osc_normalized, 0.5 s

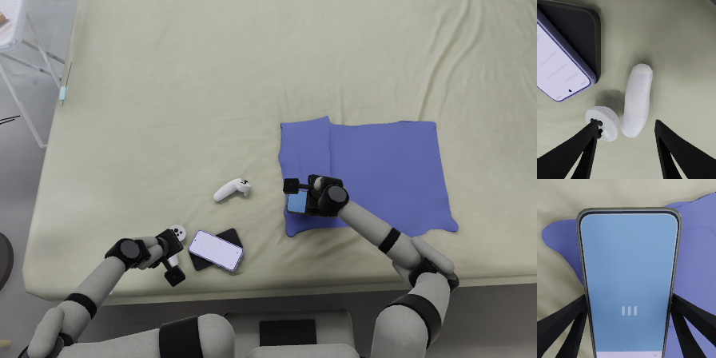R 469 -89 67, 2 17 -98, 98 -17 -1, 77. L 342 347 70, 22 -3 -97, -49 86 -14, 54. Camera 46 46 1167, 42 0 -91, -4 -100 -2

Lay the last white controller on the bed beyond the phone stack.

[0.000, 0.000, 0.000, 0.000, 0.000, 0.000, -0.36, -0.003, 0.051, -0.065, 0.003, -0.001, -0.011, -0.23]
